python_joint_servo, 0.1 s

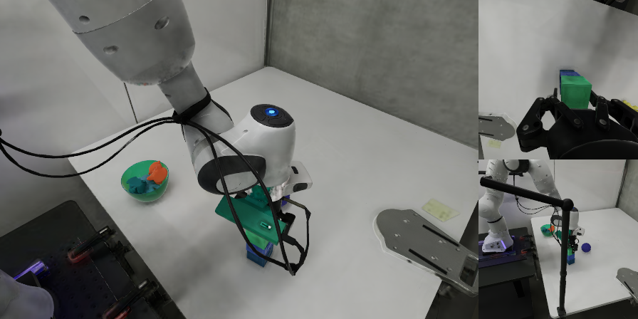R joints -15 28 -5 -132 8 161 -38, 489 -183 134, 2 0 -100, -22 98 0, 70. Camera 193 -396 705, 52 51 -68, 70 -71 0
arm.servo_j([-0.268, 0.487, -0.083, -2.308, 0.132, 2.806, -0.664])
arm.gripper.move(0.070)

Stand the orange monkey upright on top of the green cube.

arm.servo_j([-0.253, 0.431, -0.099, -2.326, 0.123, 2.765, -0.643])
